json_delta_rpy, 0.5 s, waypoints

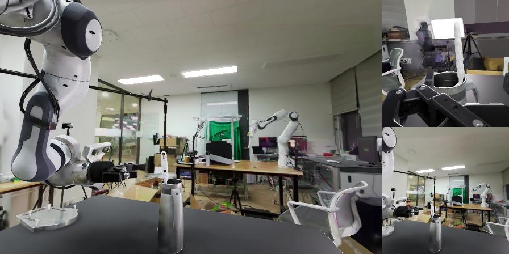R 533 76 277, 42 -91 5, -90 -42 -10, 88. Camera 83 -318 386, 91 41 9, 41 -91 1

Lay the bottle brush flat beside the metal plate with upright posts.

{"arm": {"position": {"x": 4.7, "y": -8.4, "z": 3.5}, "rotation": {"roll": -5.6, "pitch": 4.6, "yaw": 4.6}}}
